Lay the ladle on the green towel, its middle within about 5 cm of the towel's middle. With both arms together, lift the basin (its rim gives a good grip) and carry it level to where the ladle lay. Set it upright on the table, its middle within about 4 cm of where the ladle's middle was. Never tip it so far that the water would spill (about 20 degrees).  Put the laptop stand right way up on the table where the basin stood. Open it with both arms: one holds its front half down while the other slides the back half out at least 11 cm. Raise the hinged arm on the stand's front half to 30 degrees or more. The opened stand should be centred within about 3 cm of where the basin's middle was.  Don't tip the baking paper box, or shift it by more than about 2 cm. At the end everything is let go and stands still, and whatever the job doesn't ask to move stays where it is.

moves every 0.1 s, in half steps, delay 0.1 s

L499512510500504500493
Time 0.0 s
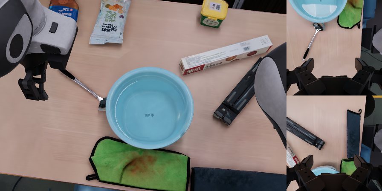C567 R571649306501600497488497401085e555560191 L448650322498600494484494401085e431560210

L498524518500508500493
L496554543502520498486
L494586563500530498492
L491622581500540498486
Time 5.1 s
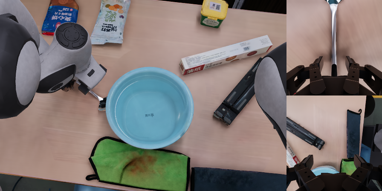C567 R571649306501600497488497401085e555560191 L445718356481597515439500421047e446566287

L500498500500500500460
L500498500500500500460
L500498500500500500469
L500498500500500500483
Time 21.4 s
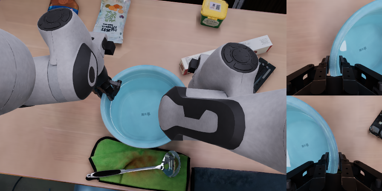C567 R527696321484599505596516479020e557554239 L472696334519598494595481477020e441554257

R433478542 L433472542
R428488547 L428480547
R426500553 L424484551
R428506553 L428486553
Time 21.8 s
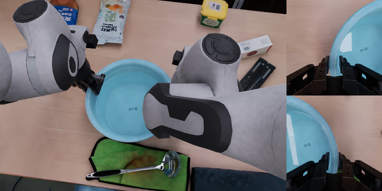C567 R517691324483598506596518479018e555554239 L461694337519598495595480478021e438553255

R419512559 L417488558
R411514562 L409490562
R417516560494504499490 L417492560
R415520562494504499490 L413496564
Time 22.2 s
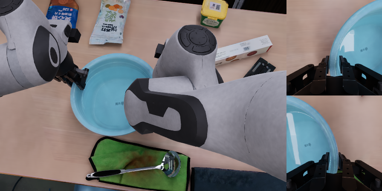C567 R505690328483598506596518481018e551555243 L450693341520598496596480479021e436554256

R411522562494506499490 L412498566501502506490
R419522559494506499490 L417498566499504506490
R413524560494506499490 L414500566499504506490
R409526562494506499490 L410502566499504506490
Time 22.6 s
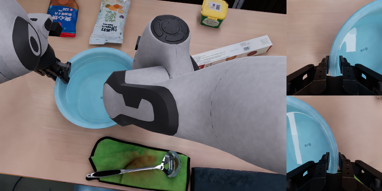C567 R494690333483598506596518480018e545557248 L439693345520598497596480479021e434554260

R421526557496504498490 L419502561499502506490
R421532555496504498490 L421508561499502506490
R426538553496504498490 L427512557499502506490
R436538548496504496490 L437512554499504506490
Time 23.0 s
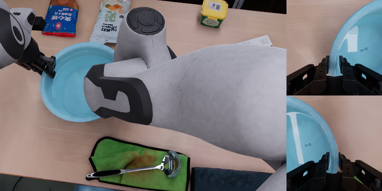C567 R483691338482598506596519480018e540560253 L428694350520598497596480479021e433555265

R446542543496504496490 L446518549499502506490
R455544538496504496490 L456522544499502506490
R463544535496504498490 L464522541
R471540533496504498490 L471520539
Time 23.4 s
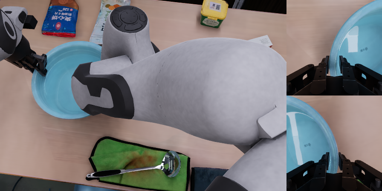C567 R478695340483598506596518480019e536563257 L422697352519598496596480479021e432557270

R477538532 L477518536
R481538530 L479518536
R481538530 L481518536
R483536530 L483516536
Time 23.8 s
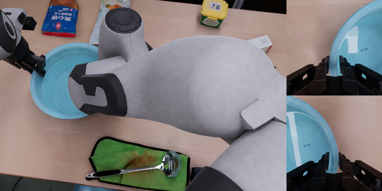C567 R476697341484599505597517480019e534565260 L421700353519598495596481479021e432558273

R483536530 L483514536
R485534529 L485514535
R487530529 L487510535
R486528527 L487506533
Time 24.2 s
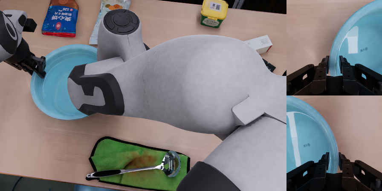C567 R476699341484599504597516480019e533566261 L420702353519598495596481479021e432559275

R486524527500506502490 L487504533
R486524527500506502490 L489504533
R486524527 L489504533
R488524527 L489504533
R488522525 L491504529
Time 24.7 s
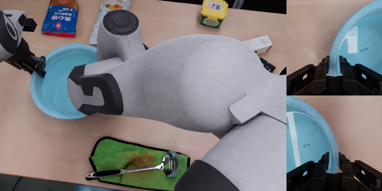C567 R475700342484599505597517480019e532566262 L420702355518598496596481478021e432559276

R491520517 L492504521
R495518509 L497504510
R498514498 L500504502
R499508494 L502506496
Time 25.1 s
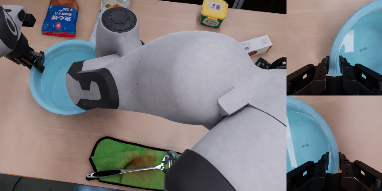C567 R474702345484598506596517478020e530568264 L418701358517598497596482477020e432560277

R501506490 L501506492
R501506490 L501506492
R501506490 L501506492
R501506490 L501506492
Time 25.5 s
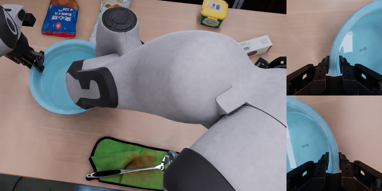C567 R474702345483598505596518477020e530568264 L418701358517598497596483477020e432560278

R501506490 L503506492
R501506490 L503506492
R501506492 L503506492
R501506492 L501506492
R501506492 L503506492
R501506492498498498529 L503506492498500500529
R501504492498498498529 L503506492498500500529
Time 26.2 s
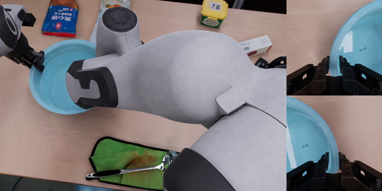C567 R474702345483598505596518477020e530569264 L418701358517598497596483477020e432560278

R501504492498498498529 L501506492498500500529
R500500496500498500519 L502504496498502500521
R496490502502498502505 L503494506502504500510
R495484507 L503486512
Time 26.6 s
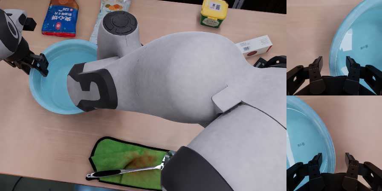C567 R475704343484599503596516477049e530569265 L418704355517598494596482479049e432560279

R495484507 L503484514
R497484506 L503484512
R497484506 L501486508
R500488502 L500488504
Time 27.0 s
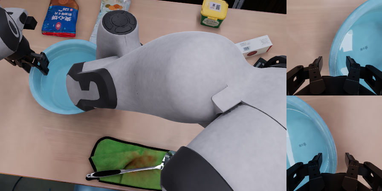C567 R474703344484599504596517477049e530569265 L419703357517598496596483479049e432560279

R502492500 L502492500
R504496498 L502494496
R506492495 L499490494
R508488495 L499486494
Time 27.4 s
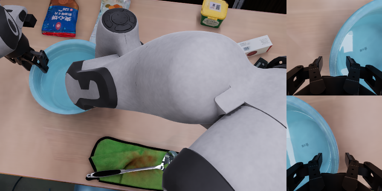C567 R474702345483598505596518477049e530568264 L419702358517599497596483477049e432560278

R511468493 L495468494
R515452493 L491452493
R531434489498500496505 L487426493
R549420488495502494505 L483404493
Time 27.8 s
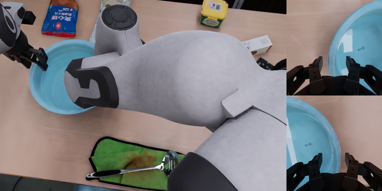C567 R473697345481598506595519477050e533566261 L419697358517598497595482475049e432558274

R589424490495508492510 L484396495
R622432493495514490506 L484396495496494500500
R664456493495520486510 L485418493496494500500
R690478493495526484505 L485440493496494502500
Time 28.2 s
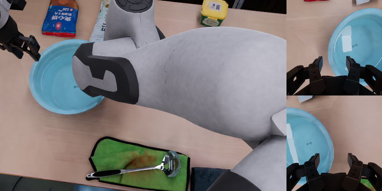C567 R485686346482598505594519473061e540561256 L418681359518598497595481475049e431555265

R704500492492528483509 L487468493496496502500
R704514490492530483505 L487488493494496503500
R700526488492528483509 L489500493494496503500
R696532491493528485505 L487504493494496503500
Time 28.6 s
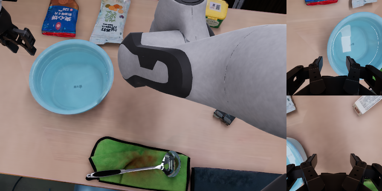C567 R514686347488599504590513459071e549558252 L418677359519598498595481475049e431554260

R694536493493526485509 L488504495494496503500
R694536495495524486505 L488504495494496503500
R695536499497522486509 L488504497496496502500
R695538501497522486505 L492502501
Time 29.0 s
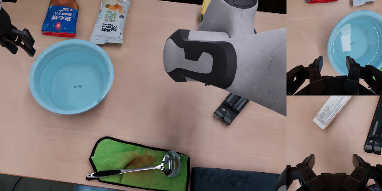C567 R543691346492600502583508445080e554557253 L417677358518598496595482477049e431554260

R685544504495520484505 L496502502
R677554506495518484500 L498502502
R653568508495514484500 L500504502
R632580512495510484500 L500504502
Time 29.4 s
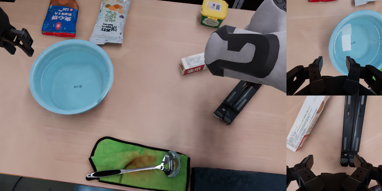C567 R568695346495600503576506436085e558558256 L416677358518598496596482477049e431554260

R598586513495504488500 L500504502
R572586518495500490500 L500504502
R546572518495500494500 L500504502
R530560519495500494500
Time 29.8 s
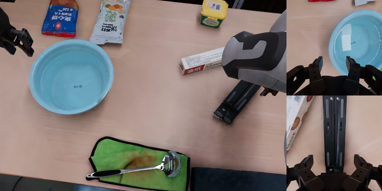C567 R581704345499600501575502434085e559562263 L416677357518598496596482477049e431554261

R518542519
R512528519
R509520515
R509518515
